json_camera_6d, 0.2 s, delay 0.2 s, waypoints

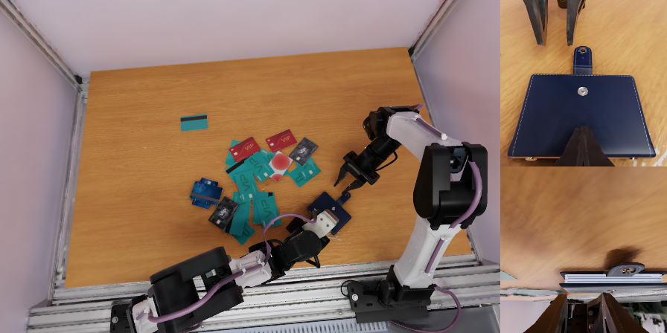R 258 57 855, -49 67 55, 67 70 -26, 24. L 197 147 834, 66 -38 65, 67 69 -28, 0. Camera 864, -2 -34 -94
{"right": {"position": [0.258, 0.057, 0.855], "rotation": [0.560, -0.240, 0.793, 0.666, 0.699, -0.259], "gripper": 0.024}, "left": {"position": [0.197, 0.147, 0.834], "rotation": [0.338, -0.617, -0.710, 0.673, 0.686, -0.276], "gripper": 0.000}}

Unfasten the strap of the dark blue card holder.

{"right": {"position": [0.246, 0.049, 0.856], "rotation": [0.300, -0.459, 0.836, 0.822, 0.569, 0.017], "gripper": 0.024}, "left": {"position": [0.194, 0.151, 0.841], "rotation": [0.366, -0.622, -0.692, 0.672, 0.691, -0.266], "gripper": 0.000}}
